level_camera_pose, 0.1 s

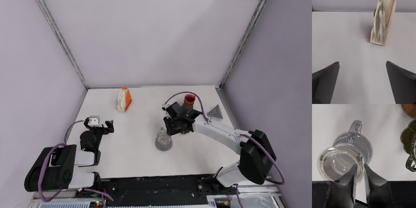R 71 694 377, -32 87 38, 89 14 43, 13. L -321 696 454, 1 4 100, 100 -3 -1, 86. Camera 808, -1 76 65, 100 1 0
R518674344468587538589514543013 L420674363501504600600497499086

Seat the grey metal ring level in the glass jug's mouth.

R517675344469587538589512544000
